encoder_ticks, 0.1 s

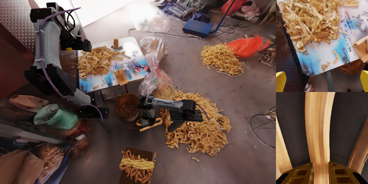R joints 71 203 84 34 4 -38, 83 -107 13, 10 6 -99, 94 33 11, 14. L joints 12 77 97 -84 5 12, 273 355 779, 44 1 -90, -2 -100 -2, 93. Camera -262 3 1192, 52 2 -85, 3 -100 0
2861,4354,3003,2433,2096,1611,14,2186,2929,3155,1092,2106,2188,93

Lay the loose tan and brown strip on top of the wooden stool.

2864,4358,3012,2412,2101,1612,0,2186,2929,3155,1092,2106,2188,93
